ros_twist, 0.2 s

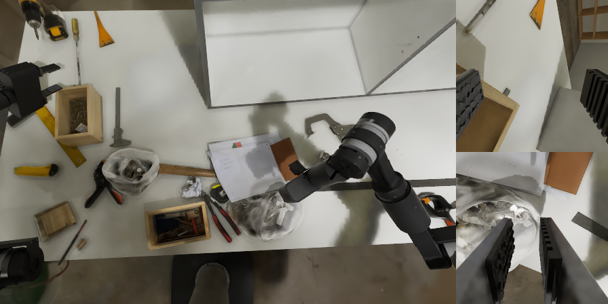R 464 -260 193, 0 0 -100, 51 -86 1, 17. L 809 460 152, 73 -39 -56, 45 -34 82, 67. Camera 381 -52 870, 25 -3 -97, -1 -100 3

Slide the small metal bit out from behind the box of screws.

right_twist: {linear: {x: 0.000, y: 0.000, z: 0.000}, angular: {x: 0.00, y: 0.00, z: 0.00}}
right_gripper: {position: 0.016}
left_twist: {linear: {x: 0.098, y: 0.114, z: -0.073}, angular: {x: -0.26, y: -0.09, z: 0.08}}
left_gripper: {position: 0.069}
